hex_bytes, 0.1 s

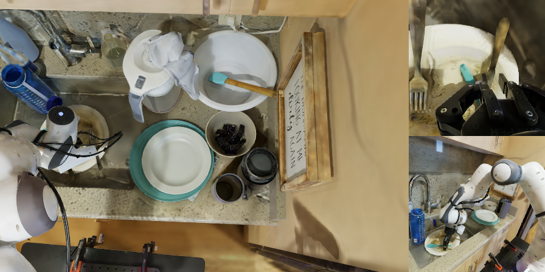R -507 1241 266, -32 93 -16, -76 -35 -54, 28. Camera 1276, 1 96 27, 100 -1 0

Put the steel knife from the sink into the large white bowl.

80080181B800800800ABB
